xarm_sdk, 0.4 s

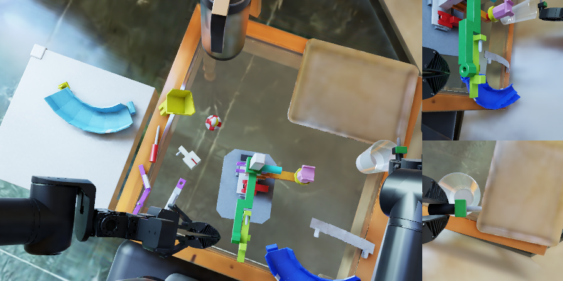R 413 -313 150, 27 4 -96, 28 -96 4, 15. L 158 9 121, 15 -83 -53, -99 -15 -5, 0. Camera 172 16 1086, 18 6 -98, 31 -95 0
right.set_servo_cartesian([413.1, -313.1, 150.1, 177.6, -15.5, 16.9])
right.set_gripper_position(133)
left.set_servo_cartesian([158.3, 9.3, 121.1, -174.9, -57.6, -85.9])
left.set_gripper_position(0)

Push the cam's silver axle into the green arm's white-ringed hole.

right.set_servo_cartesian([413.4, -313.1, 150.3, 177.7, -15.5, 16.9])
right.set_gripper_position(0)
left.set_servo_cartesian([140.8, -0.7, 122.3, -177.8, -61.3, -79.7])
left.set_gripper_position(4)
